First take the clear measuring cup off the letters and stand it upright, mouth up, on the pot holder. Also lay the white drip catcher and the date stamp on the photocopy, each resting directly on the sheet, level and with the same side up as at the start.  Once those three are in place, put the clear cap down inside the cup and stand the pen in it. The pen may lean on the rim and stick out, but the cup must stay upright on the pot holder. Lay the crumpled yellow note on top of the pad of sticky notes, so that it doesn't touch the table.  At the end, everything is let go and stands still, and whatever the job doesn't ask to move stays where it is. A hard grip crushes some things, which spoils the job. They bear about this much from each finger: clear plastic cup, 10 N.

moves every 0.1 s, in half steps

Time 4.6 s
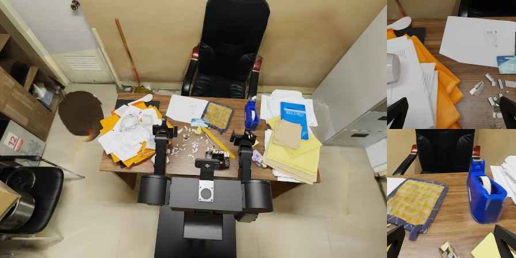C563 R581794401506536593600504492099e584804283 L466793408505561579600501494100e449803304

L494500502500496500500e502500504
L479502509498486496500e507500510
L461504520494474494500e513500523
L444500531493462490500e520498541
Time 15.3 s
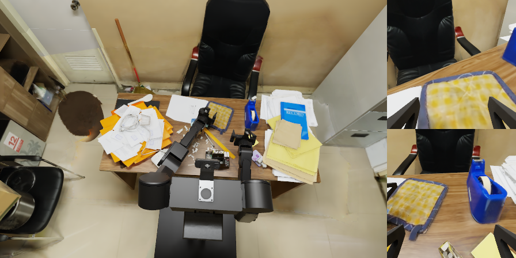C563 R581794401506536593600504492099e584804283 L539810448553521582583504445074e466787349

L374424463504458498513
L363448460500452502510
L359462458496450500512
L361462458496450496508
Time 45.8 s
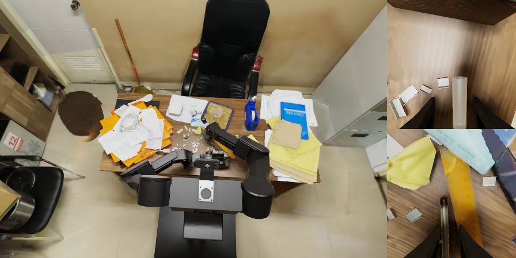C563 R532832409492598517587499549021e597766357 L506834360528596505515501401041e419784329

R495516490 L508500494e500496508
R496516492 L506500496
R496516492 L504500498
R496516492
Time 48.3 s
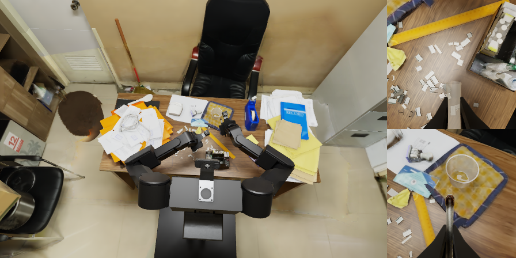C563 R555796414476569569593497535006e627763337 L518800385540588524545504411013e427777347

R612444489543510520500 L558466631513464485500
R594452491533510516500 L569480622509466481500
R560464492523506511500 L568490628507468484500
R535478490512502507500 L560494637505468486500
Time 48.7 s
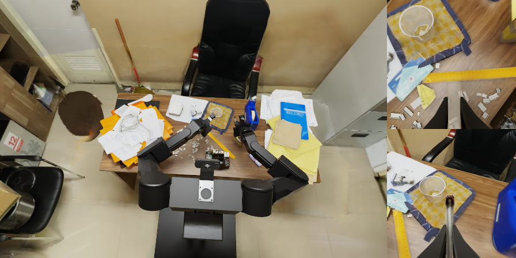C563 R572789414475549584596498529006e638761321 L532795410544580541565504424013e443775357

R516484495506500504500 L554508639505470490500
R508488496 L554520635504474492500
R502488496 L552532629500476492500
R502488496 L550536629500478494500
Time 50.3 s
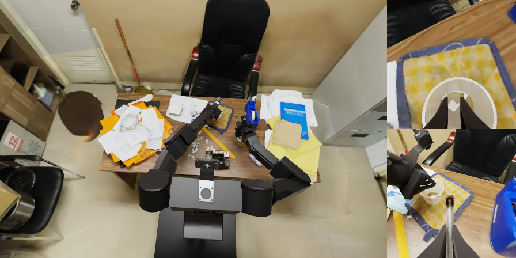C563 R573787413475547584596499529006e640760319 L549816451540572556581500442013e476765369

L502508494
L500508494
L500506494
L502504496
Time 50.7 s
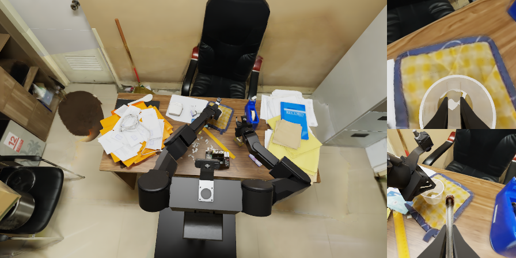C563 R573787413475547584596499529006e640760319 L549817450540573555581499442013e477765369

hold
hold
hold
L504502500
L508508500
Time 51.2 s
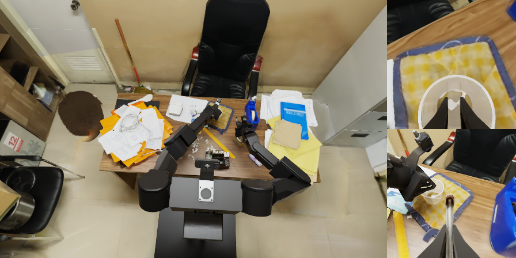C563 R573787413475547584596499529006e640760319 L549818450540573556581499442013e477765369

L506508500
L500506500
L494500504
L494500504
L494500504500500502510
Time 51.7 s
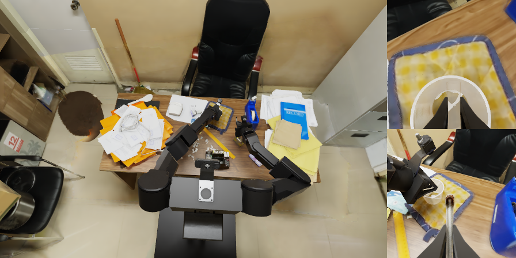C563 R573787413475547584596499529006e640760319 L550819449541573555581499442014e478765369

L494500504500500502510
L494498504500498500507
L496496504
L500496504
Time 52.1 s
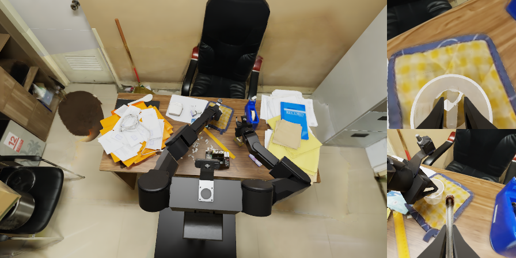C563 R573787413475547584596499529006e640760319 L550819449540573555581499442021e478765369

L500496504
L496486498
L496474494
L493436490
L485420479
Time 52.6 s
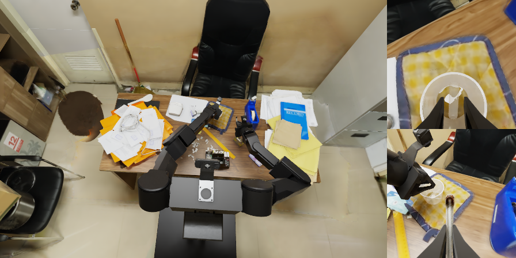C563 R573787413475547584596499529006e639760319 L548812448538575554582500442021e473767368

R493502510 L460416460508494496510
R485502523 L443422445512486493510
R467504554 L426438426510486491517
R449510579 L415444421510484491513
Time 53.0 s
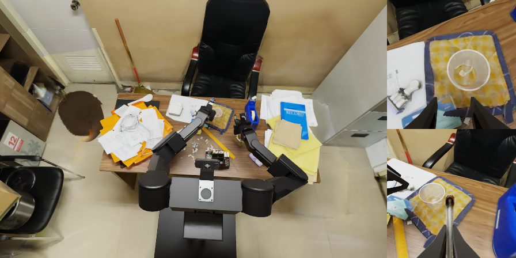C563 R570787418474547584596500530006e636761325 L533801438531573561588502453039e457775361

R434516602 L402446430512486491519
R433520614500502500500 L398456432510488491513
R433520622 L386468437510486493519
R433524622 L384476437508488496514
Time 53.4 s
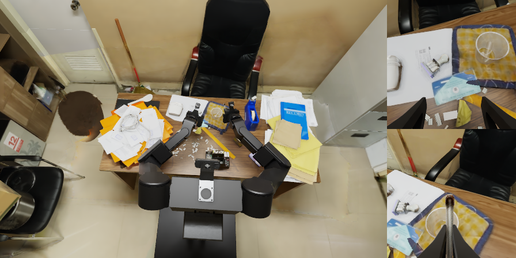C563 R555789439472546584595501530006e620765342 L511794426526569568593501463062e438780349

R441532614498504496500 L380482439506490498520
R448538603498506496500 L379482445508490496514
R472562568498506494500 L381484447506488496519
R486584539496504494500 L386490443504490498513
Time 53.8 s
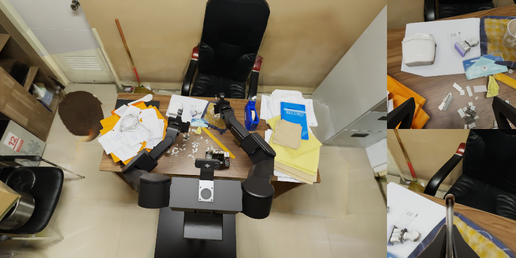C563 R544794456473545585595501530006e604764354 L486793416521566572596501471087e420780335

R501598514496502494500 L409488451504492498516
R508604502494504494500 L422488461504494498511
R501588490494502496500 L452490475504496496506
R495566490494500496500 L467494480e480500465
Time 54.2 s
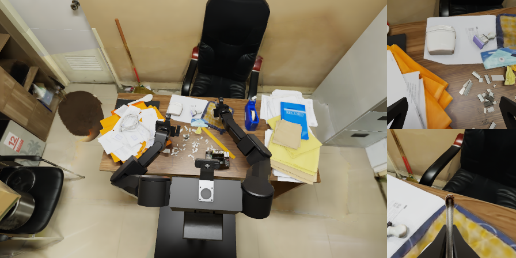C563 R546808457475546585596501528006e600767354 L472791410517564575597501476100e409778324

R494534496 L489496487e495504480
R492518498 L497498490
R490510499 L502498494
R488510499 L502498494
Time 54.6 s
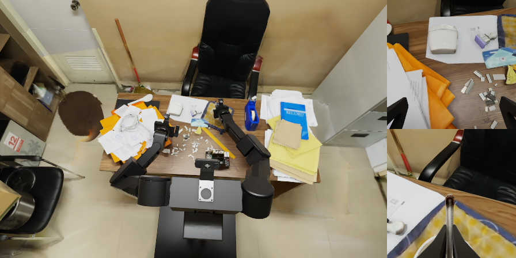C563 R546810457475547585596500528006e599768354 L471791409517564575597501477100e408778323

R492508498e490510497 L502498494
R498506498e494510494 L502500494
R502506498 L502502496
R504506498
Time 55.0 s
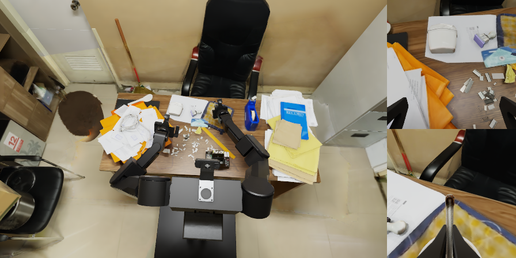C563 R545811457475547585596499529006e598769354 L471791409518564575597500476100e408778322

R502504500
hold
hold
hold
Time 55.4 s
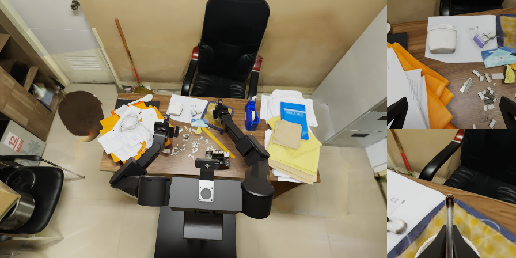C563 R545811457475547585596500528006e598769354 L471791409518564575597500476100e408778322

hold
hold
hold
hold
hold
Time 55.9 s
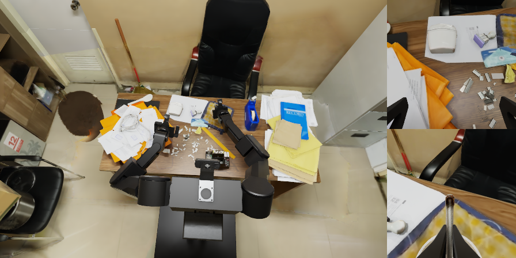C563 R545811457475547585596500528006e598769354 L471791409518564575597500476100e408778322

R500500500500500500516
R500500500500500500516
R500500500500500500510
hold
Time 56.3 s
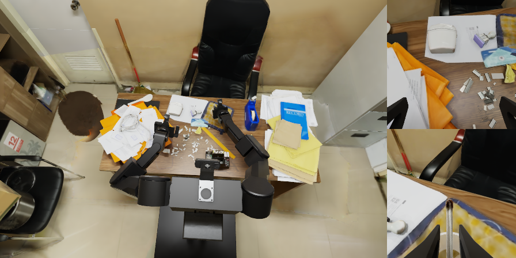C563 R545811457475547585596500528021e598769354 L471791409518564575597500476100e408778322

hold
hold
R503488490
R507474480
R498448458500494498500
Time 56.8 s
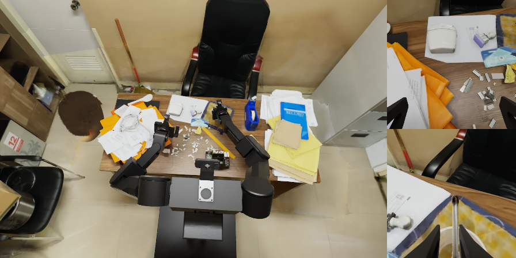C563 R544810453475550583596500529021e600769353 L471791409518564575597500476100e408778322

R501432444496492494500
R458442426483478487517
R411462413471466480517
R389478410464458474526
